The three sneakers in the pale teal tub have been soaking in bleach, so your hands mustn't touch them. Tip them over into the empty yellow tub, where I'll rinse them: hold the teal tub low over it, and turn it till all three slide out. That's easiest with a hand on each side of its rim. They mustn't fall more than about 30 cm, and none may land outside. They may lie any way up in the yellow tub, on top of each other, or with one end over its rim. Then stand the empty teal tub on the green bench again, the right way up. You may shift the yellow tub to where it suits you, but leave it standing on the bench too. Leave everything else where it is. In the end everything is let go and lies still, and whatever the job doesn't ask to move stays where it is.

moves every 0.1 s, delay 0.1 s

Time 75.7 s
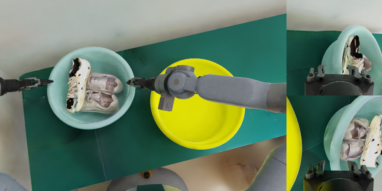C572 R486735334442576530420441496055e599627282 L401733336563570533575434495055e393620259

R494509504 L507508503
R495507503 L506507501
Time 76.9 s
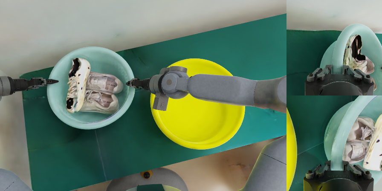C572 R483740336443576530419441496027e594630286 L405737339564570533575434494028e394623262

R499500500500500500473 L500501499500500500473
R498499500500500500473 L500501499499500500473
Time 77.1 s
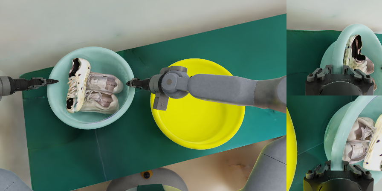C572 R483741336443577530419441496028e594630286 L405737339564570533575434494028e394623262

hold
hold
hold
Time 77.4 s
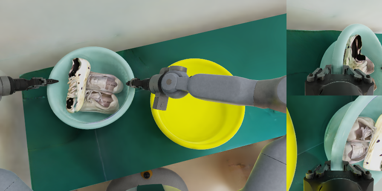C572 R483741336443577530419441496028e594630286 L405737339564570533575434494028e394623262

hold
R501495501 L502496499
R503490503500499501490 L504491499500499500490
R511471510500496501490 L513472499501496500490
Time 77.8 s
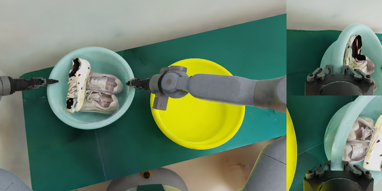C572 R483740335443577529419441496028e595630285 L406737338563570533575435495028e395621261

R518453520502494501490 L520454503502494499490
R523444528504495501490 L526443506504494499490
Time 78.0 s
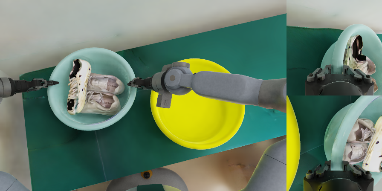C572 R485735336442577525419441493027e597627283 L408733337561571534576435498028e396615259

R524446526504496501490 L527445503504494499490
R526449523505496501490 L530448501504494499490
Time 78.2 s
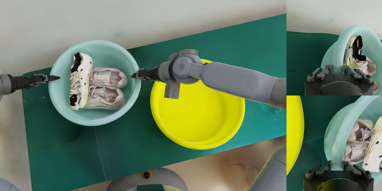C572 R490725340440577523420441489027e601623279 L412722337559571538576435501028e398606254

R529450524506495501490 L533448502505494499490
R532452523506495501490 L537450501506494499490e507464460
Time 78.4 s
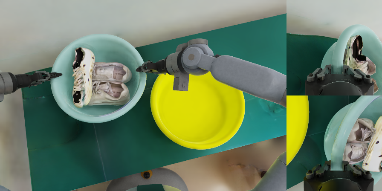C572 R495716343439576523421441484027e605620275 L418713337557570542577436503028e401597248

R534454522507495502490 L539452501507495499490e504469457
R538458520508496502490 L544456500509495499490
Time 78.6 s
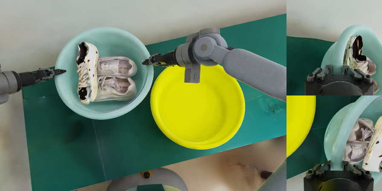C572 R502708347438575523422441478027e609619271 L425705337555569547577436505028e404590241

R541461519509496502490 L547459500510495500490
R537468516509497502490 L544468499509496500490e474499452
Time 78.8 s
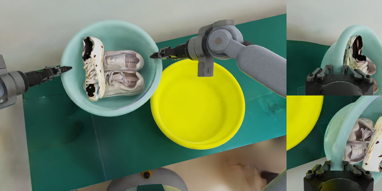C572 R509701350436573524423442472027e614619267 L433697337552567553577436504028e404585233

R533474513508498503490e515495480 L539474499509497500490e457517454
R531477511508498503490e511493481 L537475499509497500490
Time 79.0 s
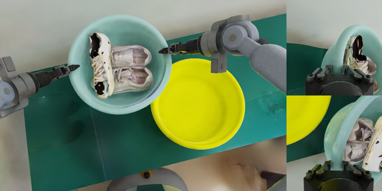C572 R517696353434571526425443467027e618619263 L440693337549565558578438504028e399586225

R533478511509498502490 L539476500509498500490
R534480510509498502490 L540479500510499500490e477519486
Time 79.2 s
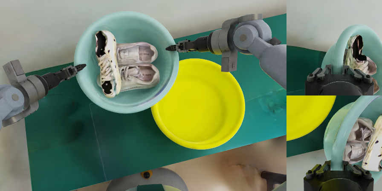C572 R523693354433568528427444462027e621619259 L447690337547562563579439502028e393590218

R533483508509499503490 L539480499510499500490e482517493
R533483507510499503490e515501477 L539481500511499500490
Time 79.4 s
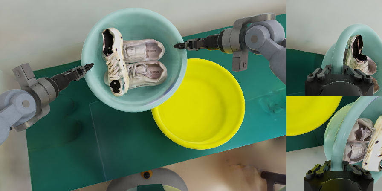C572 R530690356431566531428445457027e624620255 L454687336545559567580440500028e389593216

R535485506511500503490e513499475 L540484500512500500490
R535486504511500503490 L540486499511500501490e495510514
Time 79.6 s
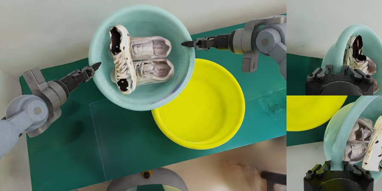C572 R536688357430562534430447453027e627622250 L461685336544554572580440496028e387595217

R535488502511501504490 L540487499511501502490e494514519
R535488502512501504490 L540487500513502501490
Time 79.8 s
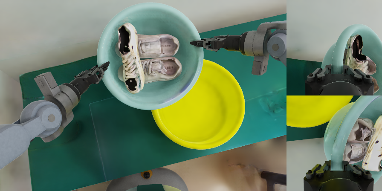C572 R544686357429558539431449449027e631624245 L469683336542550576582443492028e387596221

R533489501512501504490e514512473 L538488501512502501490
R533490499512503504490e514515470 L537490503512503502490e507507532
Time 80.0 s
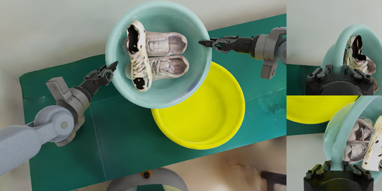C572 R551685358427553543432452445027e635628239 L476682336542544579582445487028e388597227

R535490498513504504490 L537489505514504503490e507512534
R527491498511503504490 L530489504511504502490
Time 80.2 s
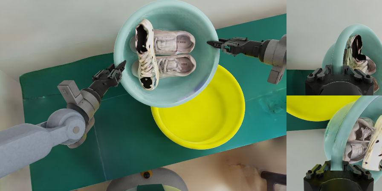C572 R558684357427548549432455443027e637631234 L483681337542539582584449481028e390598234

R527492497512504504490 L529489506511505502490
R530490496514505505490 L531486510514506503490e513509530
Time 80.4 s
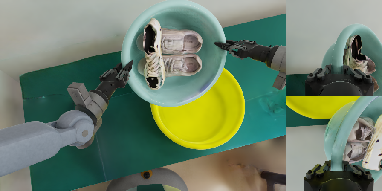C572 R564684357428543554431457441027e640637227 L489681337544534583584452475028e392600240

R522492496510504504490 L524487509511505502490e504514522
R518492496509504504490 L520488509510504501490
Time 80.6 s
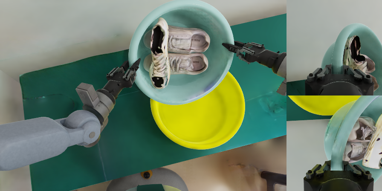C572 R571683356428536560430460441027e642644221 L494680338547529584584457468028e395601246

R518491497511505504490 L520485511511504501490
R517493496510505504490 L519486510510504501490e505510515
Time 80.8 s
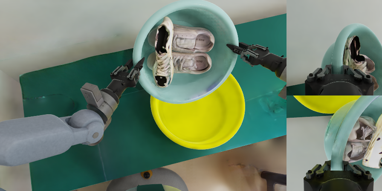C572 R575683355430531564429462441027e643650216 L498679340549525584584460463028e397603250

R510491498508503502490 L512487508508503501490e494515509
R507491498507502502490 L510487507507503500490
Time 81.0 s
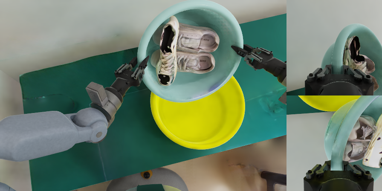C572 R578684354431526568428464441027e643656212 L501679341550522584584464459028e398604253

R507491498507502502490 L510487507507503500490
R507492498506502502490 L510487506507503500490e496512506
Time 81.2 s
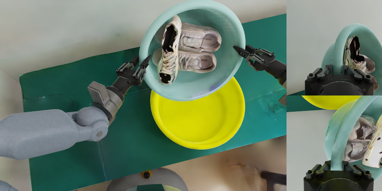C572 R580683354432523570427465441027e643658210 L503678341552520583583466456028e397607254

R505492498506502502490 L509487506506502500490e490517504
R503492499505501502490 L507489505505502499490
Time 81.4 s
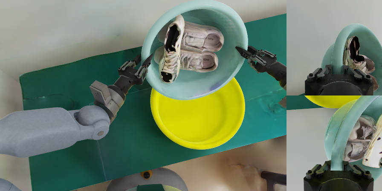C572 R582683353433520572427466441027e643661208 L505678342553517583583469453028e397609256

R502493499504501501490 L506489504505502499490
R502494498504501501490 L506488504505502500490
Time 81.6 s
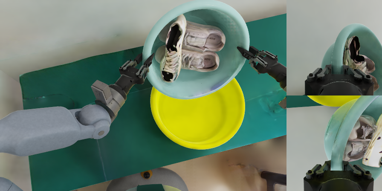C572 R583683353434518573426467441027e642663206 L506677343554516583583470452028e396611256

R503495498504501502490 L507489503505502500490e489518502
R503494499504501501490 L507488503505501500490e485524501
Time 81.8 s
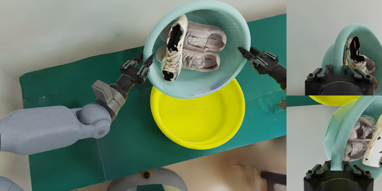C572 R584683353435516574426467442027e642664205 L506677343555515582582472451028e396612257

R500494499503500501490 L504490502503501498490
R498493500 L503489502
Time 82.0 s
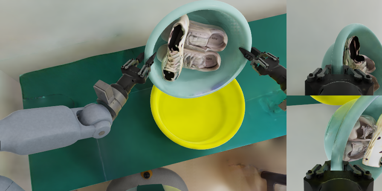C572 R585683352435515575426468442027e642665204 L507677343555514582582473450028e393617257

R498493500 L502489502
R498494500 L503489502
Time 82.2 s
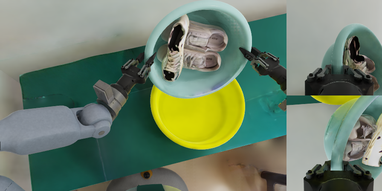C572 R585683352435514575426468441027e642665204 L507677343555514582582473450028e393618257

R498494500 L503488502
R498495500 L502488502
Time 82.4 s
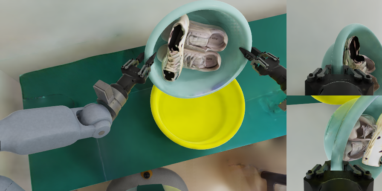C572 R585683352435514575426468441027e642665204 L507677343555514582582473450028e393618257

R498496500 L502490501
R498497499 L502492501
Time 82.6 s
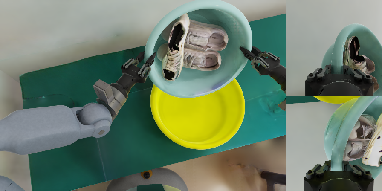C572 R585682353435513575426468441027e642665204 L507676344555513582582473449028e392618257

R498499499 L502495500
R498500499 L502496500
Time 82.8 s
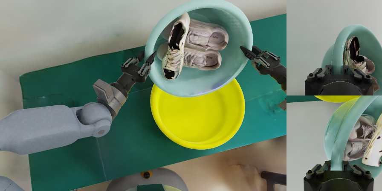C572 R585681353435513575426468441027e642665204 L507675344555512582582473449028e392618257

R498501499 L501498500
R498501499
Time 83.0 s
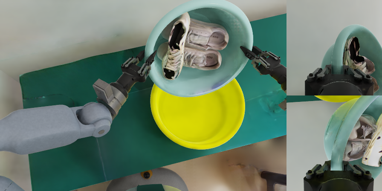C572 R585681353435513575426468441027e642665204 L507675344555512582582473449028e392618257

R498501499
R498501499
R498501499
R498501499
R498501499
R498501499
R498501499
R498501499
R507502495506502501490 L510497501506503502490
R516504491513505503490 L520495504513506504490
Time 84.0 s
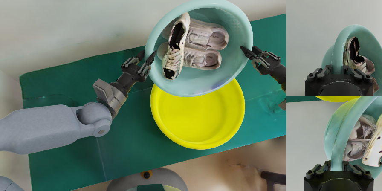C572 R586681352436511576425469441027e642666203 L508674344556510582581474448028e393618258

R518509488514506504490 L521500502514506504490e509517518
R514511487513506504490 L517504500513506504490e503524516
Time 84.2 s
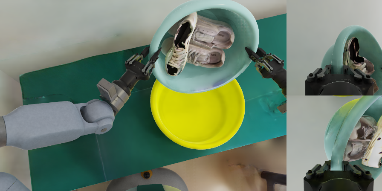C572 R590681351439501579423474441028e640671199 L512672345560502580579483442028e396618261

R509508488513505503490 L513505498512505503490
R508508489513504502490 L511506496512504503490
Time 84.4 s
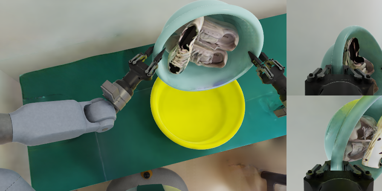C572 R593682348442492581422478442028e638676195 L516671345563495578577491437028e397623264

R506507489513502501490 L509509493512503502490e501526512
R504508489513502501490 L507510491512502502490e496534509
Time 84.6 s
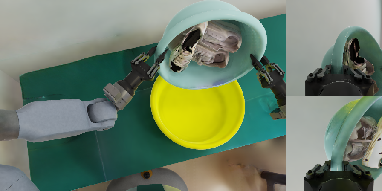C572 R595683346445482582420482442028e637680193 L518671344565488575575499434028e398625267

R502507489513502501490 L504512490510501501490
R501506489512501500490 L504512490510502500490
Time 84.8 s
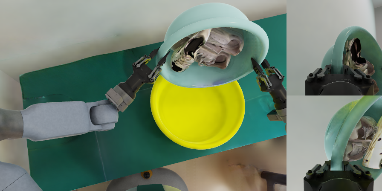C572 R596684343447474580419487442028e635684192 L519672342566482572574506433028e398632268

R501507490511501499490 L503513488510502500490e494537503
R500508490511501499490 L502515488509501501490e491541500
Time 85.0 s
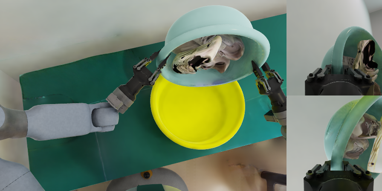C572 R597685341447467578419493442028e633688192 L519672339568475569573512433028e397637269

R499507489510501499490e476540498 L501515487509500500490
R499506490510500499490e472544497 L501515487508500500490
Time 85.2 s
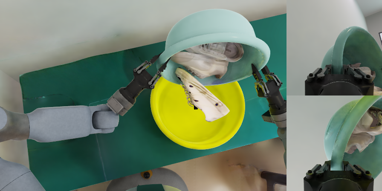C572 R597686339448461576418498442028e630694192 L520674337568469567573517434028e395644269

R499505490510500500490 L501515487508500500490e493538495
R499505490510501499490 L501514486508500500490e492541493
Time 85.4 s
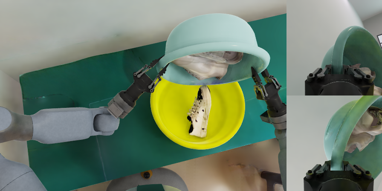C572 R597686336448455572418503443028e625702191 L520675334568464564573522435028e395650269

R497507490509500499490e474531503 L499516486507500499490
R498506490509500499490e470534505 L500515486508500499490
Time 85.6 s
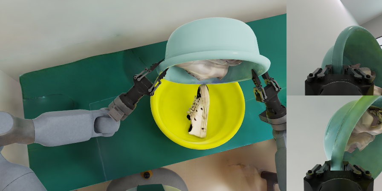C572 R597687334448450569418508443028e621707192 L520676331568459561573526436028e393658268

R498503491509500499490 L500512486508500499490
R498501491509500498490 L500511487508500499490
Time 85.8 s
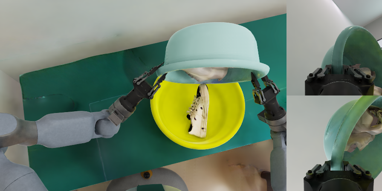C572 R597687331447446565418512444028e615713193 L519677328568454557573530438028e393662267

R498500491509500499490e474524510 L500509487508500499490
R497500491509501499490e468528512 L500509487508499500490
